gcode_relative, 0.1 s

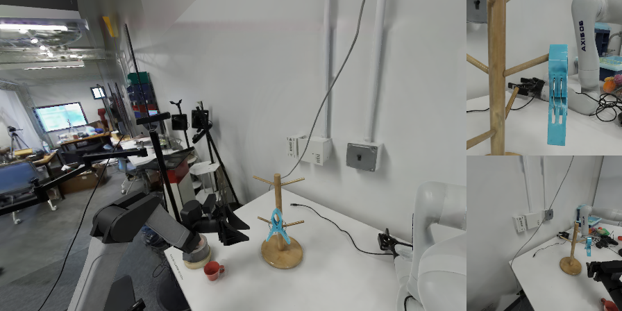R 505 52 161, 74 -67 4, -67 -74 8, 54. Camera 213 -386 641, 51 79 -33, 81 -58 -13

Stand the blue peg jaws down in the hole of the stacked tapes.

G91 G1 X0.4 Y-0.2 Z-0.3 A-0.1 B0.4 C0.0 S54.4
